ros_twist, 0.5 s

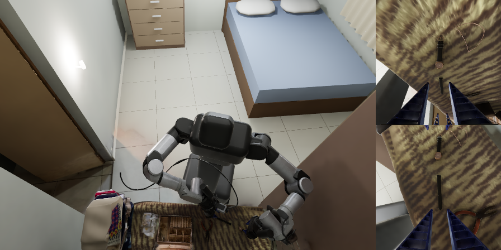R 314 88 82, 10 57 -81, 98 -18 0, 28. L 345 260 94, -5 -20 -98, 98 -22 0, 38. Camera 646 -6 1478, -54 -15 -83, -26 97 0

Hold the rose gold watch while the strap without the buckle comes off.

right_twist: {linear: {x: 0.002, y: 0.000, z: 0.005}, angular: {x: 0.00, y: 0.00, z: 0.00}}
right_gripper: {position: 0.028}
left_twist: {linear: {x: 0.000, y: 0.002, z: 0.000}, angular: {x: 0.00, y: 0.00, z: 0.00}}
left_gripper: {position: 0.038}
